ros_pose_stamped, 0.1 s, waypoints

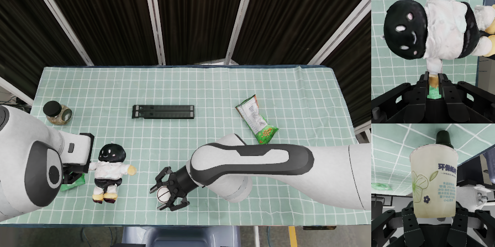R 266 75 111, -45 75 -48, -86 -52 0, 48. L 349 286 216, 0 0 -100, -100 -1 0, 13. Camera 239 -25 839, 37 2 -93, 3 -100 -1
right_pose: {position: {x: 0.2655, y: 0.0750, z: 0.1106}, orientation: {x: -0.749, y: 0.424, z: 0.443, w: 0.249}}
right_gripper: {position: 0.0483}
left_pose: {position: {x: 0.3493, y: 0.2862, z: 0.2155}, orientation: {x: 0.712, y: -0.702, z: 0.000, w: 0.003}}
left_gripper: {position: 0.0132}

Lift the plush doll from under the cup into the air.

right_pose: {position: {x: 0.2635, y: 0.0758, z: 0.1106}, orientation: {x: -0.745, y: 0.425, z: 0.448, w: 0.252}}
right_gripper: {position: 0.0484}
left_pose: {position: {x: 0.3497, y: 0.2862, z: 0.2153}, orientation: {x: 0.714, y: -0.700, z: 0.000, w: 0.001}}
left_gripper: {position: 0.0004}
